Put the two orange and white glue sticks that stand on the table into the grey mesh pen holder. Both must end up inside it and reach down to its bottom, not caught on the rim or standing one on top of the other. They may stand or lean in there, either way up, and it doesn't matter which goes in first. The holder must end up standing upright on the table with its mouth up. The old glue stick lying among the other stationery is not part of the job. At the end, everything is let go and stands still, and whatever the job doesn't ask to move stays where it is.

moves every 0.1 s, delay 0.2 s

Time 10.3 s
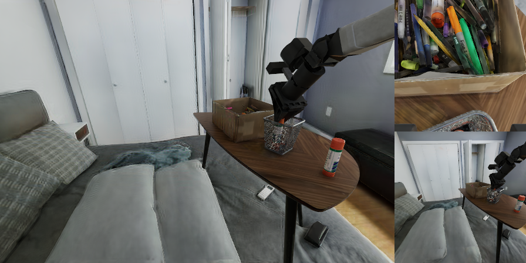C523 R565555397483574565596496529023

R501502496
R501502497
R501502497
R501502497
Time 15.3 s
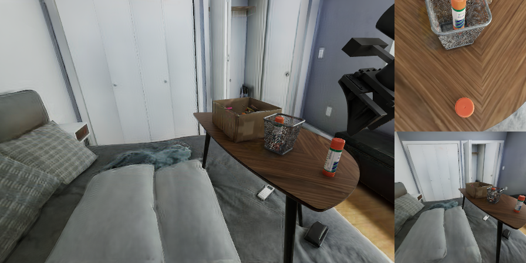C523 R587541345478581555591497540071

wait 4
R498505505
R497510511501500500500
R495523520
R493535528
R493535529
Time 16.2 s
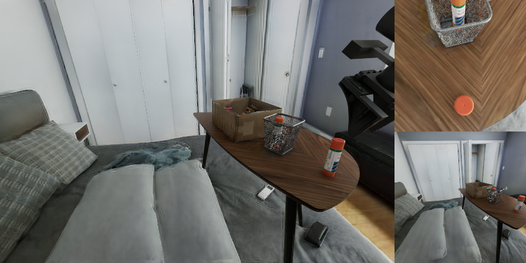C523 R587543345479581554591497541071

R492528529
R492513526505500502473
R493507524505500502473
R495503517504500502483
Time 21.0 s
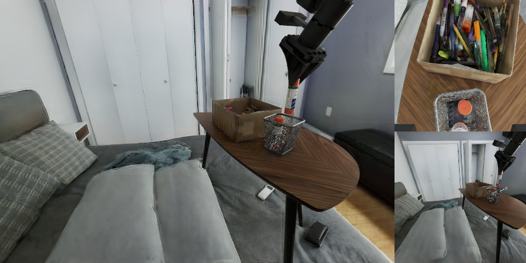C523 R567522387473581551586497551024

R499500499
hold
hold
hold
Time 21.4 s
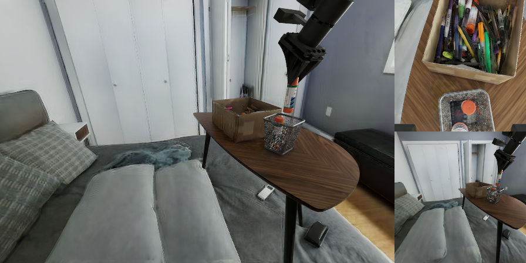C523 R565521386471581551585498552024

hold
R498505504502500500490
R497510507504500501490
R497524509504500501490
R498533508504500501490
R500531508506500502490
R500526511509500504490
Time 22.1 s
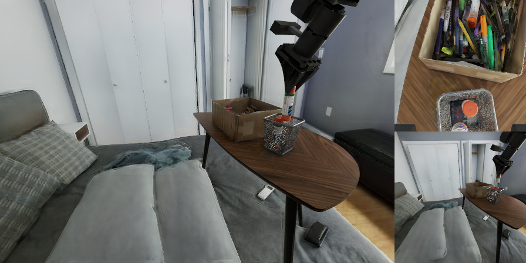C523 R565533387473584547585498552024

R501522513510501504490
R503521514510501504490
R503516513510501504490
R504511511508501504490
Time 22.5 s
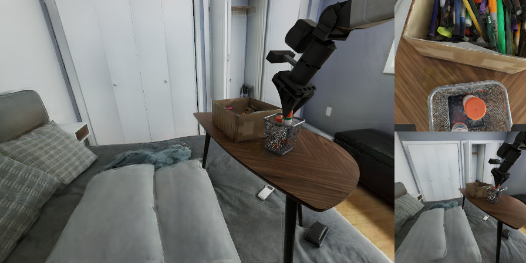C523 R565547386474585545585498553024

R505504511508501503490
R506500511507501503490
R506500508506501502490
R508504504504501501490
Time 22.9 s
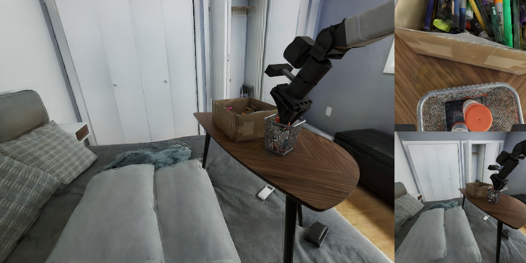C523 R565555387472584547585498553024

R508504502
R508503501
R508503500
R508503500
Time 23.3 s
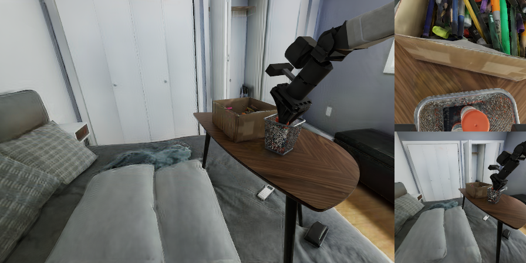C523 R565555389471582550584497554024

R508503499
R508503499
R508503499
R507503499
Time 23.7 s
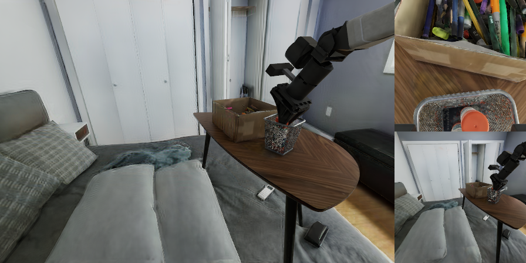C523 R565555389470581551584497554024

R506503499
R506503499
R505503499
R505503499
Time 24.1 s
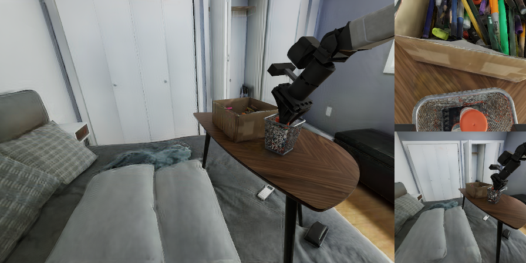C523 R566555389469580551584498554024

R504503499
R504503499
R504503498499501499514
R503503498499501499514
R503503498499501499511
R495496501
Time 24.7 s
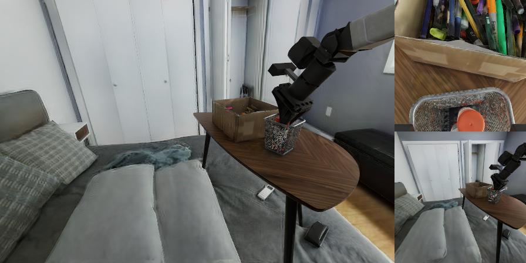C523 R567556389471581551585497553032

R491494502501498503500
R491494502501498503500
R492487499500498502500
R494480497499499502500
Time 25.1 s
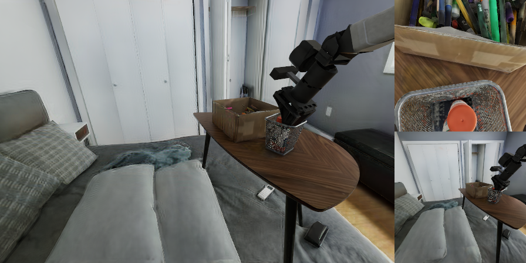C523 R569557388474582551586496551038

R496460498
R496443499
R502438490502499503512
R508443479502499503512
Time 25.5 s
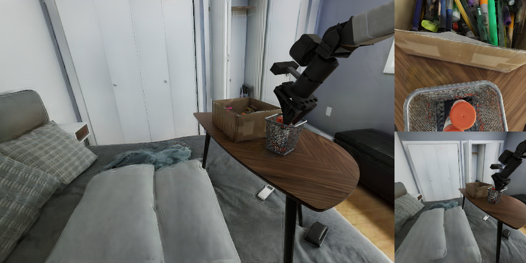C523 R569551388474583550586496551038

R513464467498499501515
R513474468498499501506
R511485475498499501508
R509493480
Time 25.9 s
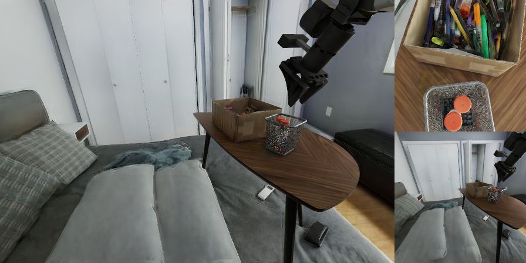C523 R570535384473581552586496551052

R506496487
R503496492
R501494495
R500493497
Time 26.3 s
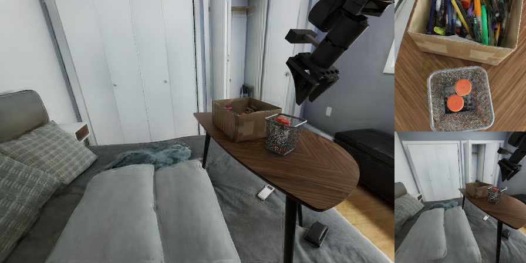C523 R573534380473582550586496552056

R500493497
R500493497
R500493497
R500495499
R500498500
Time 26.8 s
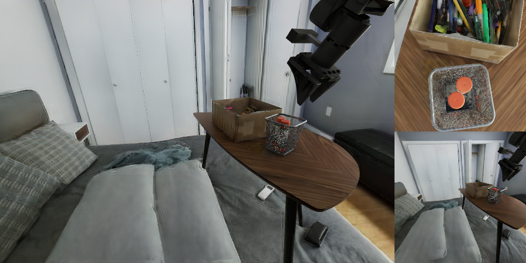C523 R573533379472582550585497552056

hold
R500502501
hold
hold
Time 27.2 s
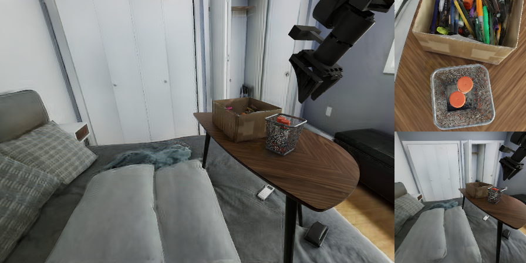C523 R573532378471582550585498552056

hold
hold
hold
hold
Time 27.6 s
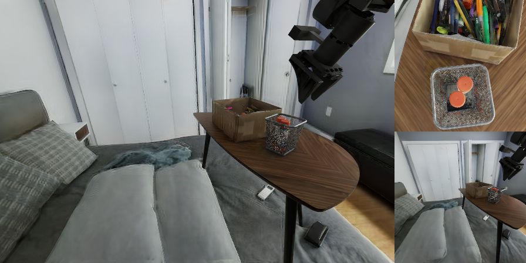C523 R573532378471582550585498552056

hold
hold
hold
hold
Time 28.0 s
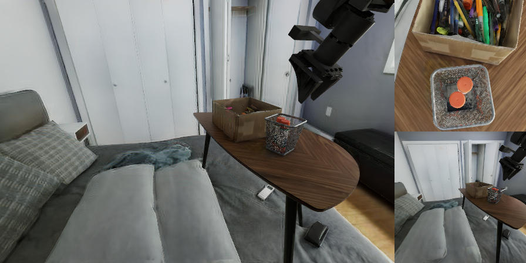C523 R573532378471581551585498552056

hold
hold
hold
hold
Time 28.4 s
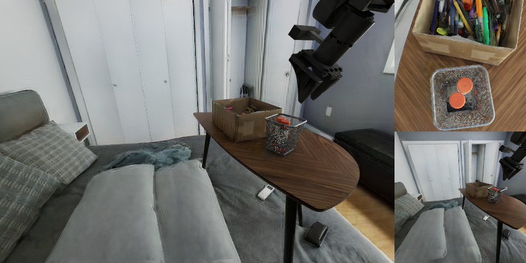C523 R573532378471581551585498552056

done
